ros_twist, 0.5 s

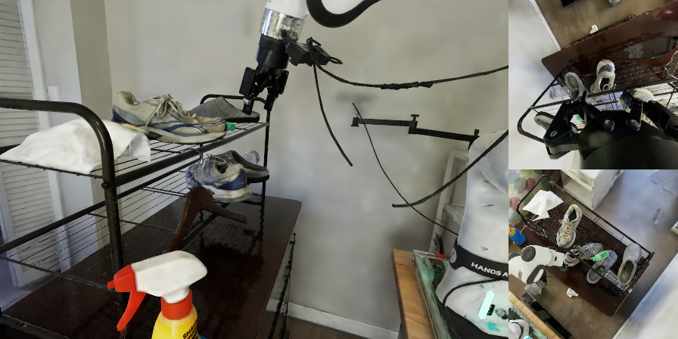R 531 23 388, 28 -15 -95, 28 96 -7, 78. Camera 293 682 443, 33 -90 -28, -93 -35 5

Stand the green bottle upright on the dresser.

twist: {linear: {x: 0.084, y: -0.079, z: 0.009}, angular: {x: -0.07, y: -0.31, z: -0.08}}
gripper: {position: 0.078}
